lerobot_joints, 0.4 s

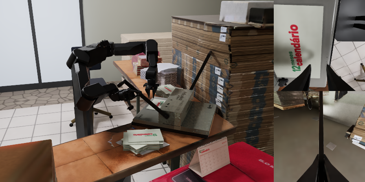R joints -55 48 89 -129 82 85 58, 441 -229 239, 96 -7 27, 8 100 -3, 7. L joints 92 -20 -113 89 84 -20 -66, 432 48 114, 1 1 -100, -100 0 -1, 29. Camera 942 -1669 807, -32 88 -34, 94 34 0
{"right_j1.pos": -54.9, "right_j2.pos": 48.1, "right_j3.pos": 89.2, "right_j4.pos": -128.6, "right_j5.pos": 82.2, "right_j6.pos": 85.1, "right_j7.pos": 57.8, "right_grip.pos": 7, "left_j1.pos": 92.1, "left_j2.pos": -19.6, "left_j3.pos": -113.3, "left_j4.pos": 88.8, "left_j5.pos": 83.8, "left_j6.pos": -19.8, "left_j7.pos": -66.5, "left_grip.pos": 29}

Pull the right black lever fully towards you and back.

{"right_j1.pos": -73.0, "right_j2.pos": 48.7, "right_j3.pos": 94.3, "right_j4.pos": -128.6, "right_j5.pos": 75.8, "right_j6.pos": 83.6, "right_j7.pos": 42.4, "right_grip.pos": 0, "left_j1.pos": 91.6, "left_j2.pos": -19.8, "left_j3.pos": -112.5, "left_j4.pos": 88.7, "left_j5.pos": 83.5, "left_j6.pos": -19.9, "left_j7.pos": -66.9, "left_grip.pos": 30}
